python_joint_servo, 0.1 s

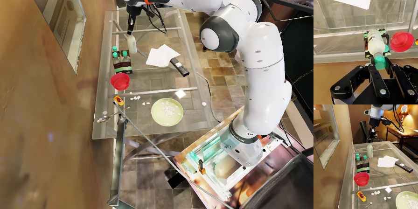R joints 17 33 -11 -76 20 119 -56, 754 166 285, 16 23 -96, -83 55 -1, 26. Camera -49 527 898, 44 -29 -85, -56 -83 0
arm.servo_j([0.302, 0.576, -0.193, -1.318, 0.350, 2.074, -0.972])
arm.gripper.move(0.026)

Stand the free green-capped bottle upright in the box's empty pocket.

arm.servo_j([0.294, 0.691, -0.187, -1.135, 0.350, 2.001, -0.935])
arm.gripper.move(0.000)
